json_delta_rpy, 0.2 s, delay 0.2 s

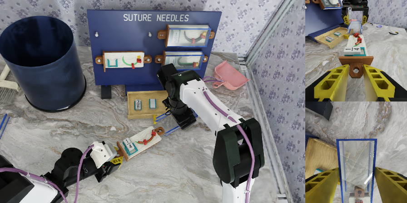R 399 -193 72, 10 -23 -97, -87 -50 2, 70. L 259 26 53, 48 -80 -35, -85 -52 2, 28. Camera -1 2 841, 51 -11 -85, -4 -99 11

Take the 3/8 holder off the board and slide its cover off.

{"right": {"position": {"x": -0.6, "y": 1.5, "z": -0.4}, "rotation": {"roll": 0.0, "pitch": 0.0, "yaw": -0.1}, "grip": 0.61}, "left": {"position": {"x": -0.2, "y": 0.7, "z": -0.2}, "grip": 0.15}}
